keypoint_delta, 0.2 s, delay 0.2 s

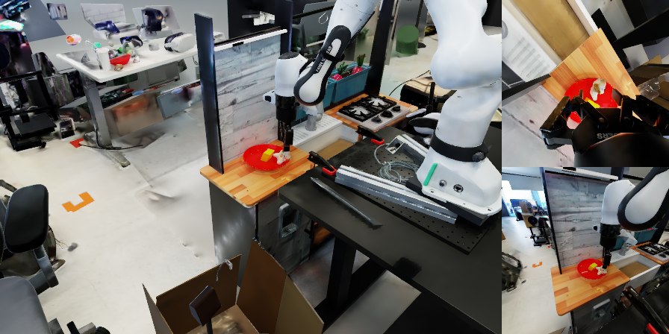R 126 756 1248, 1 100 1, 8 0 -100, 70. Camera 832, 0 57 82, 100 0 0

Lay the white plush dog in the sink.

R507528494505501494489500503
